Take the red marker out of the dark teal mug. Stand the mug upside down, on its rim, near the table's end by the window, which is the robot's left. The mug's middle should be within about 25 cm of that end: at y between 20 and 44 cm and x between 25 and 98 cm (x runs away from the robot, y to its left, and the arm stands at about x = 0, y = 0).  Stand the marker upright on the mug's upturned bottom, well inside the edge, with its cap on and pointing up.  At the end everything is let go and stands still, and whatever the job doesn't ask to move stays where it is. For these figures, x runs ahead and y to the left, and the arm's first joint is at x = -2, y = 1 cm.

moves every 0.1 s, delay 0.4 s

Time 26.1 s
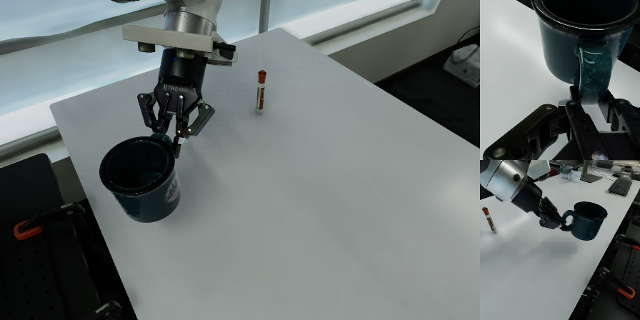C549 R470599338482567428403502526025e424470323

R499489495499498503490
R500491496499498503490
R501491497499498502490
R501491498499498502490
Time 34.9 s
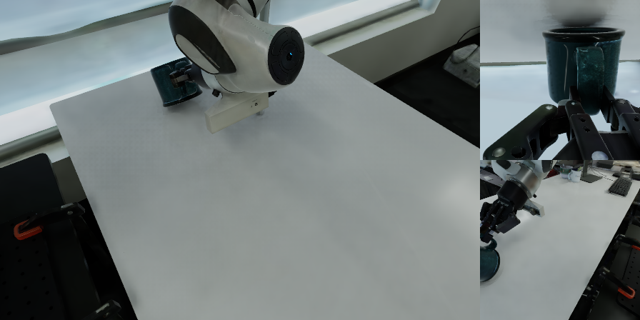C549 R471601399450552569419500441025e440473314

R509541483495501497490
R507541483495500497490
R507540484495500497490
R507539484495500497490
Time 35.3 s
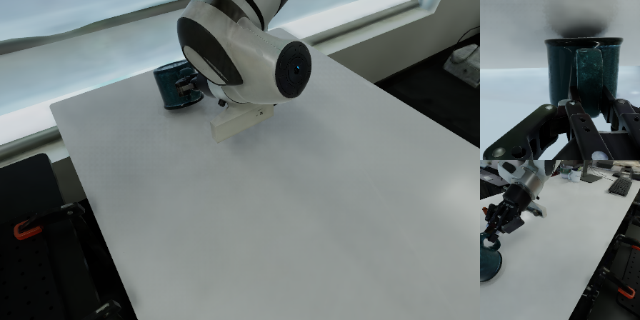C549 R474604397450552569419500442025e443475314

R506536485495501498490e514515502
R505533486495501498490e512513501
R504530487495501498490
R504528488495501497490
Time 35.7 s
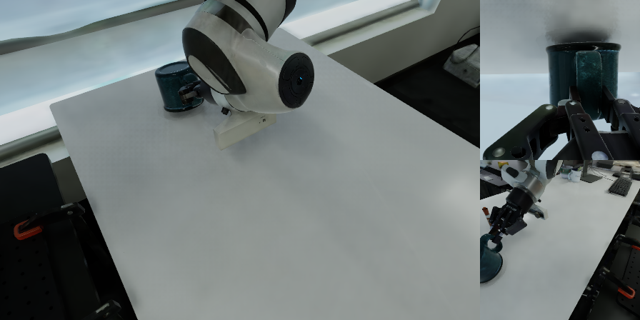C549 R475607395450552569419501441025e444477314

R503526489495501497490
R503524491495501497490
R502519493496501498490
R502511496497501498490
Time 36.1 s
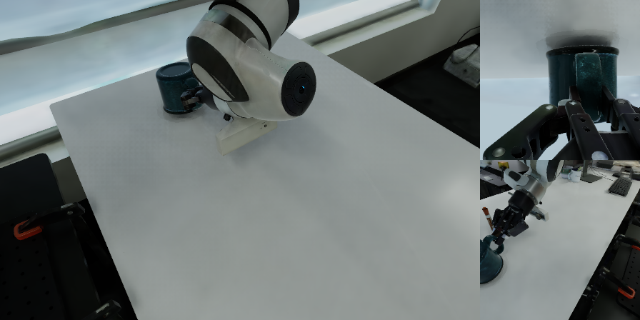C549 R476609394450552569419500441025e446478314

R502503499
R503501499
R503501499
R503501499
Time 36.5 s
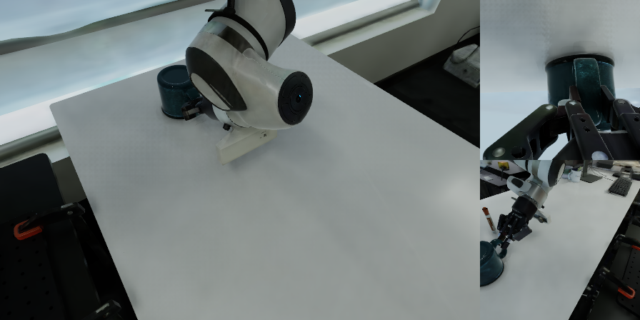C549 R476615392451555567419499442025e448480315

R503501499
R503501499
R503501499
R503501499
R503501499
R503501499
R503501499499501499516
R503501499499501499516
R503501499499501499516
R501499500500501500509
R501495501
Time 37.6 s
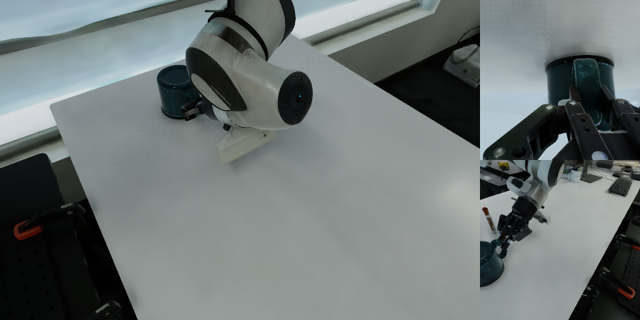C549 R476615392451555567419499441024e448481315

R502493501
R502493501
R501494501
R500494500
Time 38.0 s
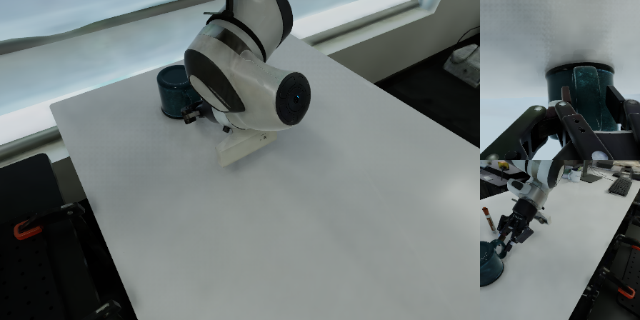C549 R476617391452557566419499442040e448481315

R500494500
R500495500
R503490495501500501510
R506487490501500501510
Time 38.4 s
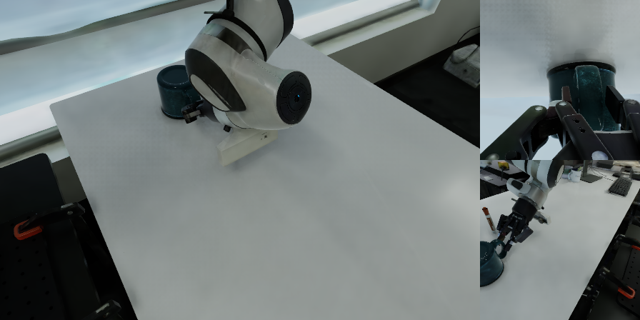C549 R476617392452557567419500442040e448481315

R515479479500500501508
R522472470
R529470471497500500500
R534469476496500499500
R532473484495500499500
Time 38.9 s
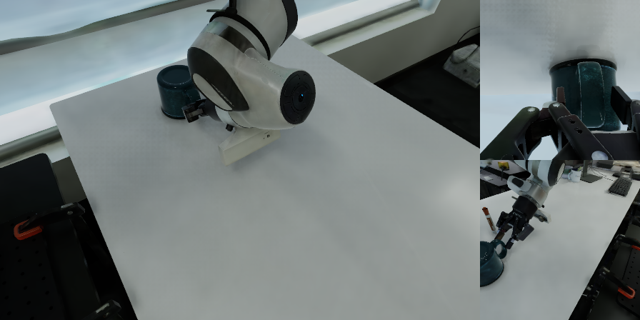C549 R478615391452557567418500442050e448480314

R533477494493499498500
R536482500492499498500
R538485503492498498500
R541488508491499498500
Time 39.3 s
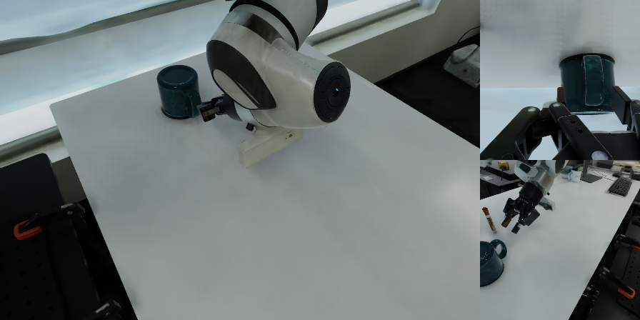C549 R488607383454558568418502443050e448477310

R542493510491499498500
R540498512491499498500
R531505511492498499500
R525512513492498499500
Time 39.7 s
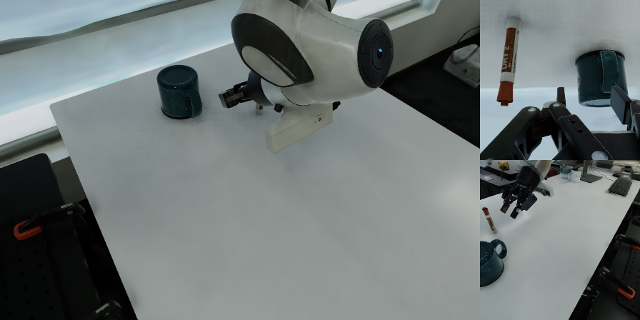C549 R500599382457563565418503443050e447475308

R520516514492498499500
R517517514493499500500e513522511
R516516514493499500500e513521510
R515514512494499500500
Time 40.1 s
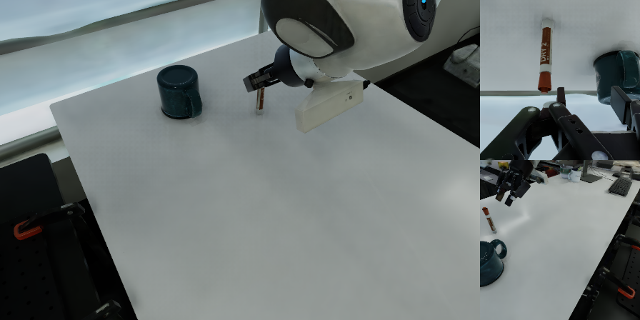C549 R511594385460568561418503443050e448477309

R514513511495500499500
R511512508496500500500
R510513508496500500500
R509513508496500500500
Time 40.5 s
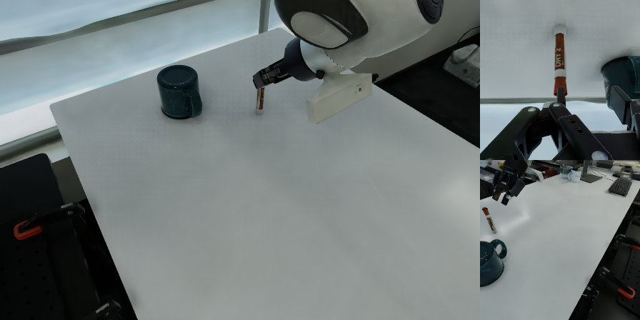C549 R515596388460571558418502442050e450480311

R510513509496500500500
R508513509496500500500
R506512507496500500500
R504512506497500500500
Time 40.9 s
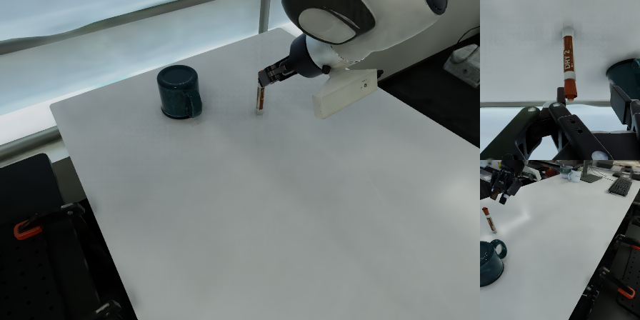C549 R518596390461573557419501442050e451482312

R503511505
R502511504
R502511504
R502510504
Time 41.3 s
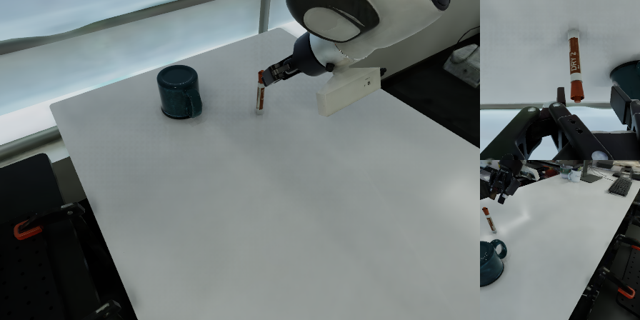C549 R519596391461573556418501442050e452484313

R502508503
R503505502
R503502501
R502499500
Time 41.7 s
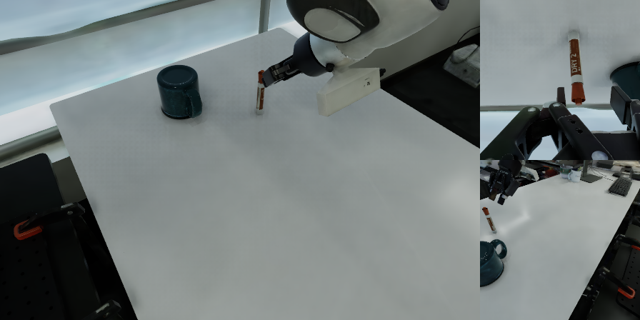C549 R519597391461574555419500442050e452484313

R501498499
R500498499
R499498498
R499498498
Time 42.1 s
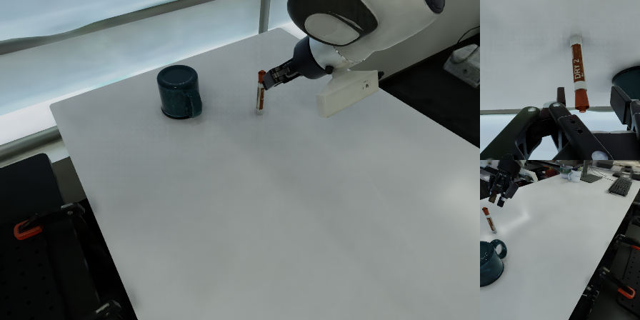C549 R520600392461575554419499442050e453487314

R498498499
R498498499
R498498499
R498498499
R495503503
R493507506
R488516513
R484525518
R484530520
R485532520
R487531520
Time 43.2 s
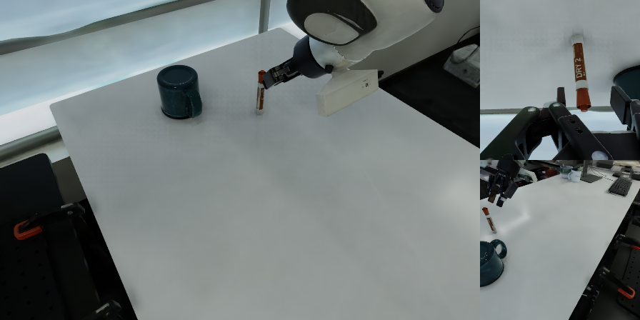C549 R520600393461574554419500442050e453487315

R489529519
R492523517
R495519515
R499513511
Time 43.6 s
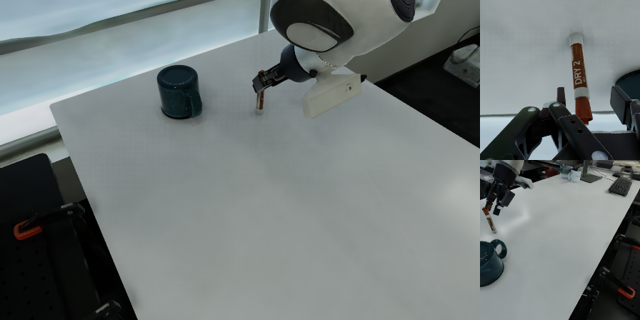C549 R515605397461575553419499441050e453488317

R502509508
R504506506
R505505506
R504505505
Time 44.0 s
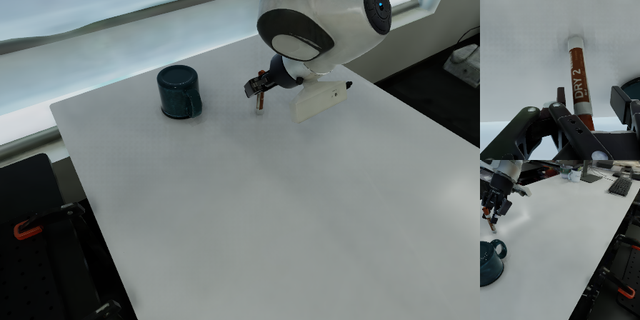C549 R511612401460575553419498441050e453491319

R503505503
R502504501500499499460
R501502500500499499460
R500500500500499500460
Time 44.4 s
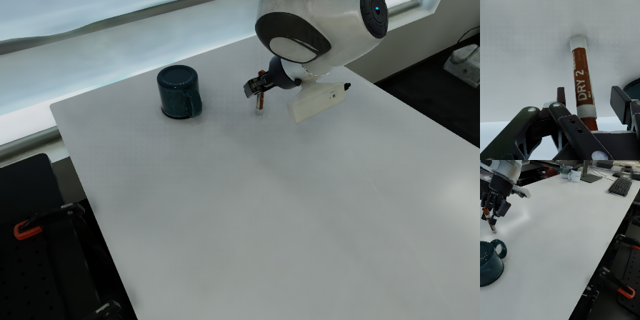C549 R511613403461575554418499443050e453492320

R500498500500500500463
R499498499500500500473
R499498499500500500482
R498498499500500500483
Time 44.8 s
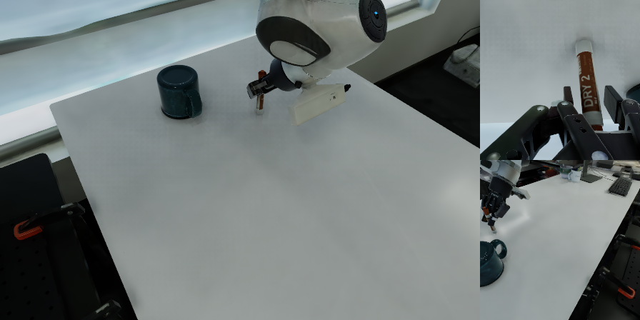C549 R512615403461575554418500442032e454494321

R498498499500500501483
R498498499
R498498499
R498498499
R498498499
R498492499
R498486499
R498471499
R498457498
R497449497
R495448495
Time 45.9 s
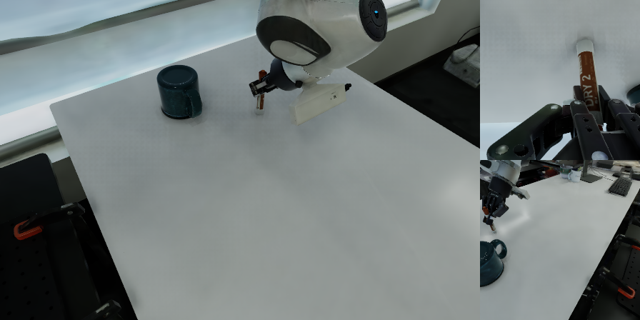C549 R512614404462575554419500442017e453493321

R492459493497500501490
R491471491496500501490
R490485491496500502490
R490494491496500502490
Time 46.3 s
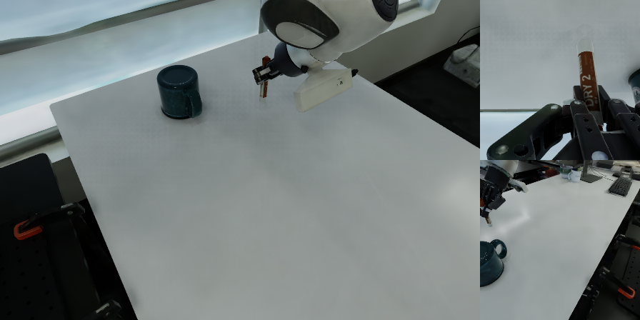C549 R514607405462574556419502442017e452491320

R491499491496500502490
R492500491496500502490
R493499492496499502490
R494498492496499501490
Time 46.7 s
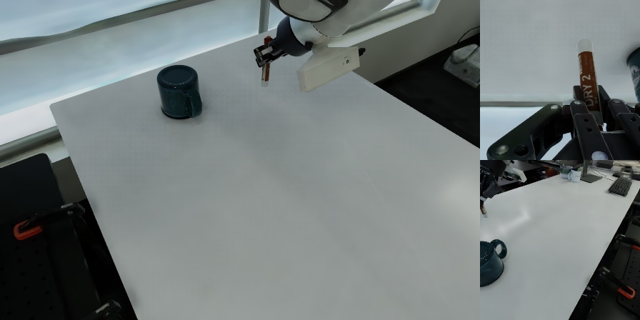C549 R514596406463573557418503442017e449485318

R495497494497500501490
R496497496
R497497497
R499499498
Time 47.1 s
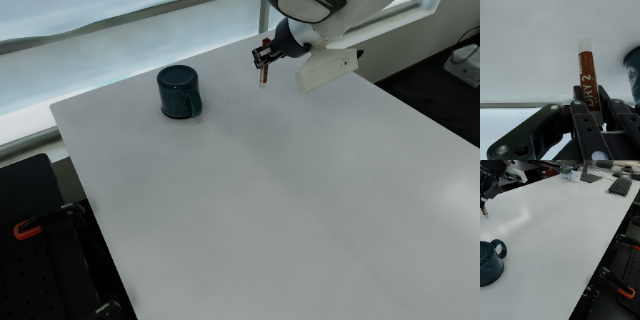C549 R513596405462574556418502442017e449485318

hold
hold
hold
hold
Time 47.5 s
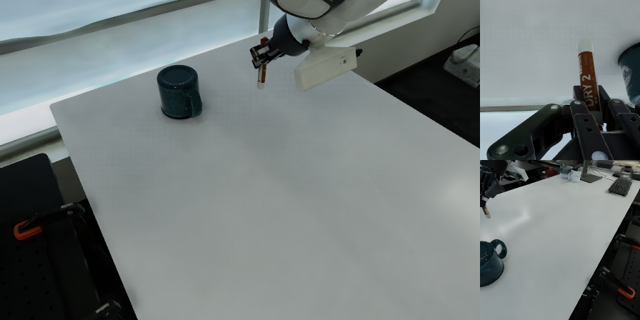C549 R512595403461575554418500442017e449483317

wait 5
R493497502
R485493503
R472486504
R462479503
R456473503
R466477501
R466478501501503498490
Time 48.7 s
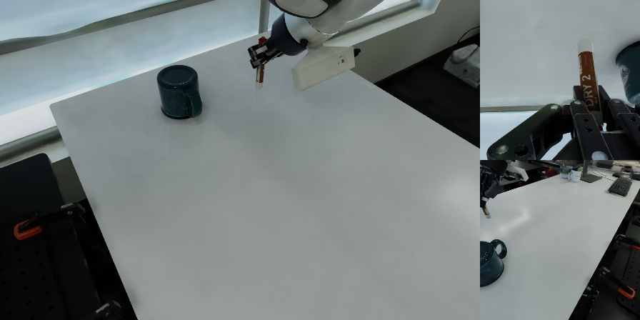C549 R510595403461575553419499442017e447482317

R464479500501503498490
R459479501501504499490
R465482502501504499490
R463484503501504498490
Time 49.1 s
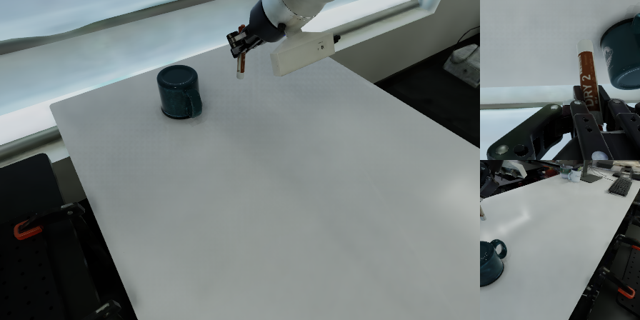C549 R500590405459575552420498440017e442476316

R460485503502504498490
R456486503502504498490
R464489502501504498490
R462493502501504498490
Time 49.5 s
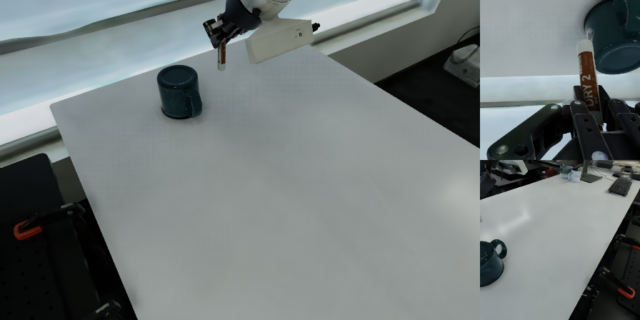C549 R488584406458575552421497439017e435469313

R463496502501504498490
R464499502502504498490
R472507501501504498490
R481512500501503498490
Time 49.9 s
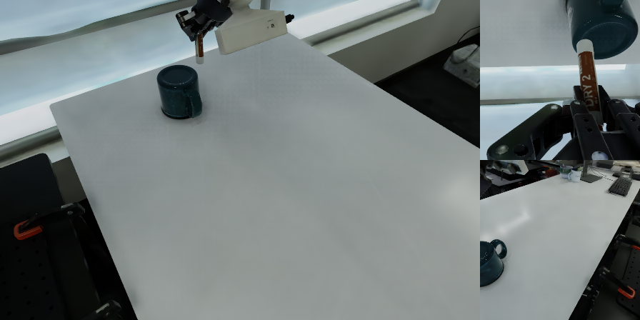C549 R478582407458575552421498439017e429464311

R490515500502503498490
R496513501502503497490
R501513502503502497490
R503513503502502497490
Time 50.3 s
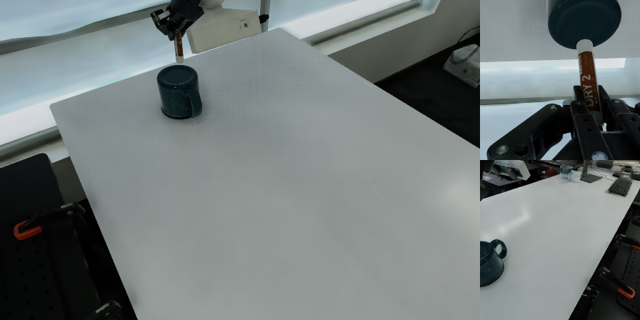C549 R466582407458575552420497440017e424461309

R504514504502501497490
R505514505502501497490
R505515506503501497490
R506515506503501496490
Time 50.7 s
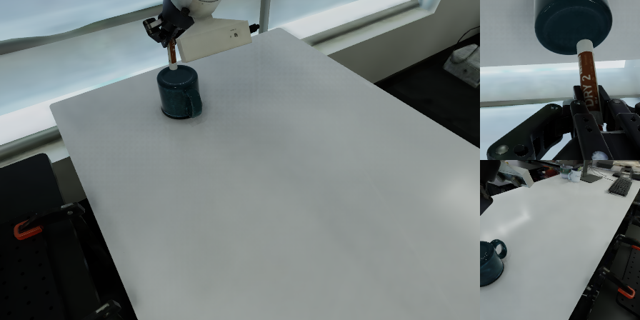C549 R462586406458575552419496441017e424461309

R506514506503501496490
R506511506502501497490
R506507506502501497490
R506505506502502497490
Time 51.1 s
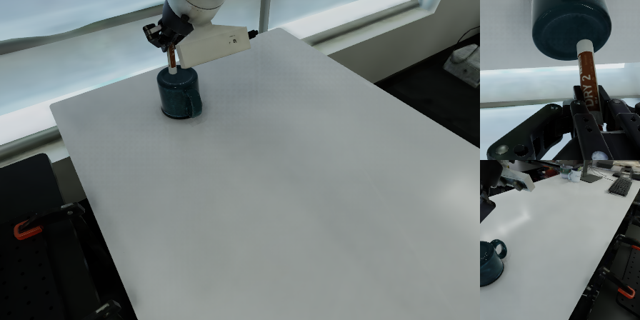C549 R462588406458575552419496441017e424462310

R507504507502502497490
R507504507502501497490
R505504505502501497490
R504503504
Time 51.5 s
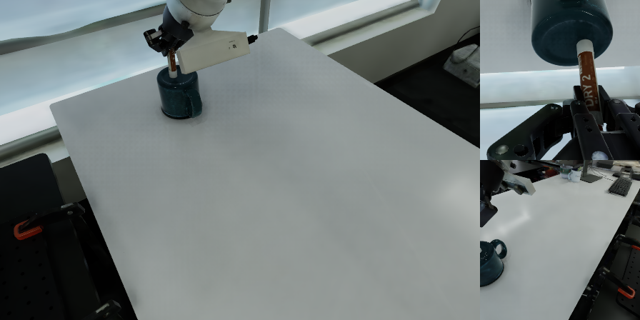C549 R462590406458575552419496441017e425463311

R503502503
R502500501
R502499500
R502499501
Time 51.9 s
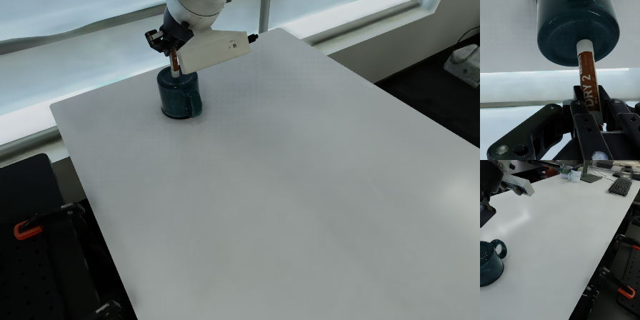C549 R463591407461575553419499442017e425463311

hold
hold
hold
hold
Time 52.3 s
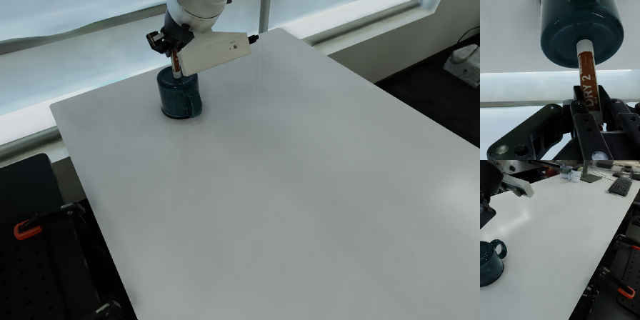C549 R464591407462575554418500442017e425463312

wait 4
R499499499500500501516
R499499499500500501516
R499499499500500501516
R499499499500500501509
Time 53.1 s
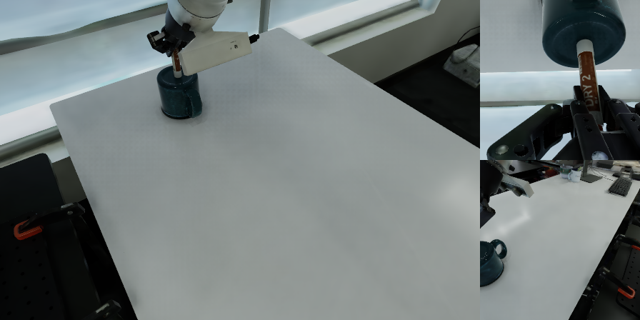C549 R464591408462575554418500442017e425463312

hold
hold
hold
hold
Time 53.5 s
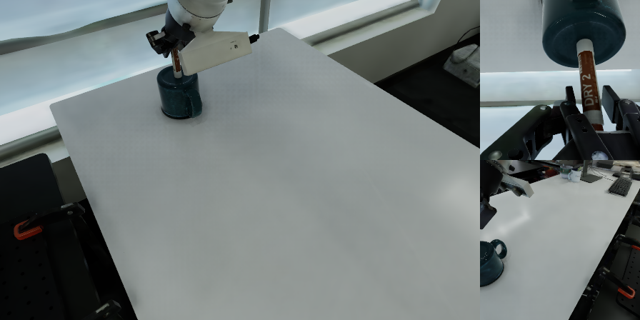C549 R464591408462575554418500442033e425463312

hold
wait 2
R503493495500500500517
R507487491500500500517
R514474481500500500515
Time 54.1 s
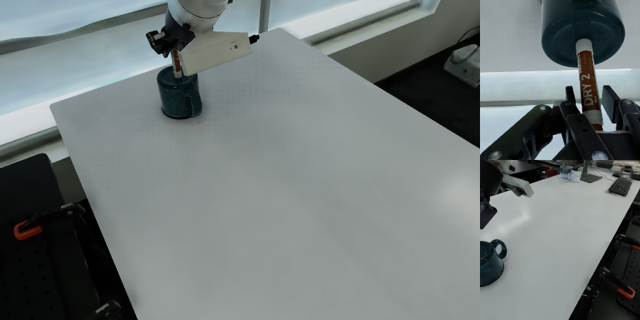C549 R464591408461575554418500442033e425463312

R519462473500500499505
R521452465
R520448461
R512456465
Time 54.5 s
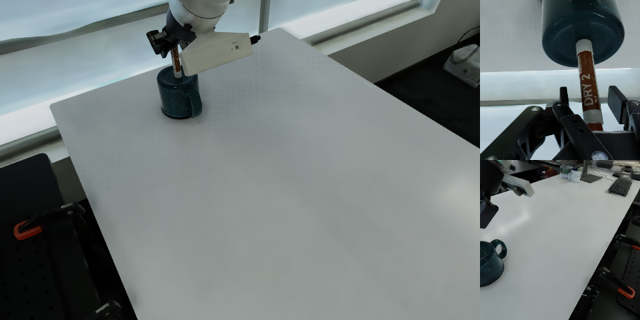C549 R465590407461574555418499442047e425463311

R505467470
R497482479497499500500
R493493486496499500500
R492499490496499500500
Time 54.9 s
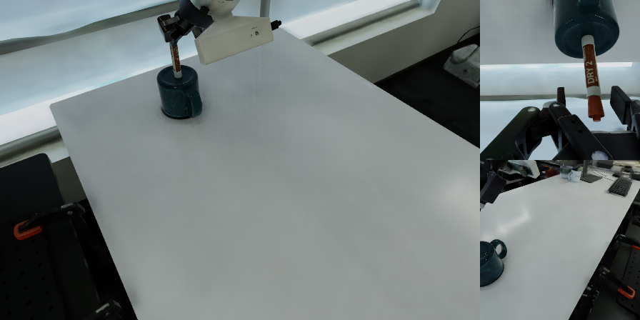C549 R473579400461573556418501442050e424459305

R493500491497499500500
R494500492497499499500
R495499493497499499500
R495498494
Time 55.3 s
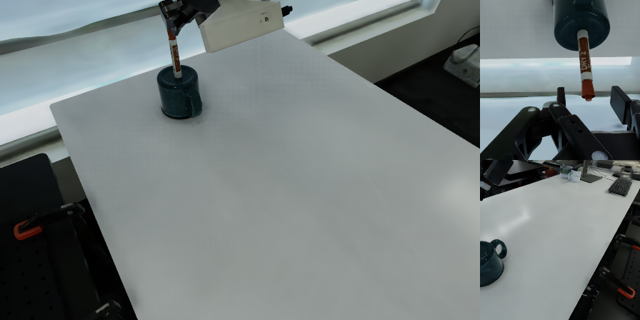C549 R475573396461573556418501442050e422457300

R496497496
R497497498
R499499499
hold
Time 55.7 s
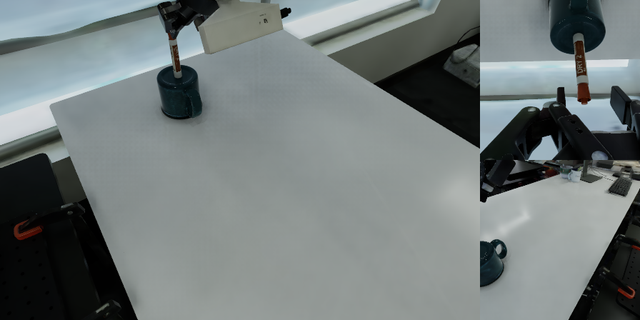C549 R474573395461574555419500442050e422457300

R501502500
R502502501
R502502501
R503502501
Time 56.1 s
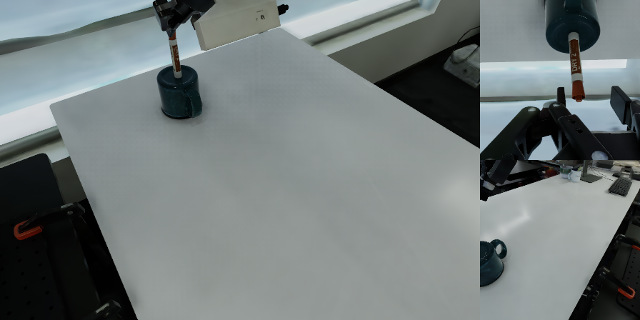C549 R473572394461575554419500441050e421456298

R503502501
R503502501
R502502501
R502501501
R501501501
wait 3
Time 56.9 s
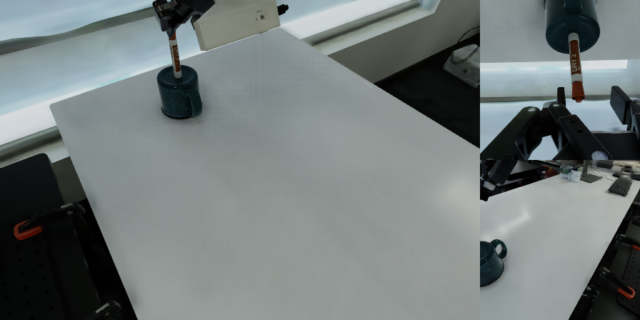C549 R473572394461575554419500442050e420456298

hold
hold
hold
hold
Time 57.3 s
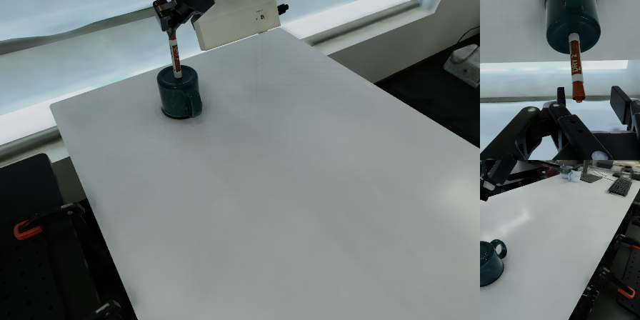C549 R473572394461575554419500442050e420456298

hold
hold
hold
hold
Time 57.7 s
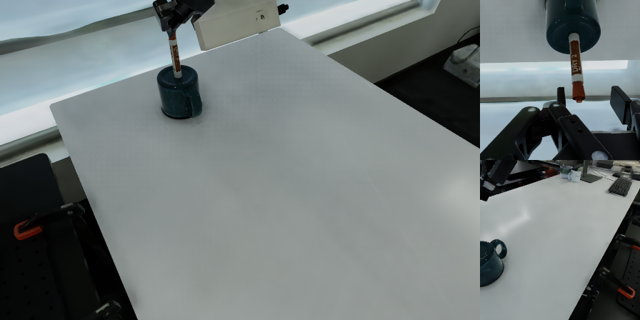C549 R473572394461575554419500442050e420456298

hold
